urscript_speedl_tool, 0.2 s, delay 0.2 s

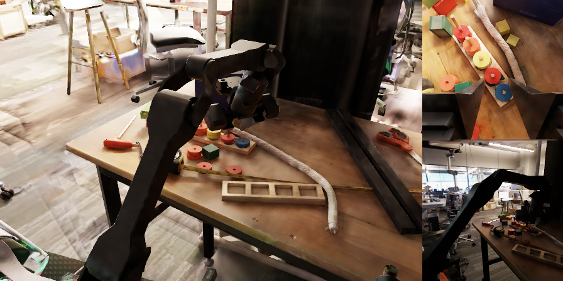R 58 468 877, -21 88 42, 90 0 43, 43. Camera 519, 0 50 87, 100 0 0

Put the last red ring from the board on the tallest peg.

speedl(in_tool([0.012, -0.012, 0.007, 0.00, 0.00, 0.00]), a=5)
rq_move(128)
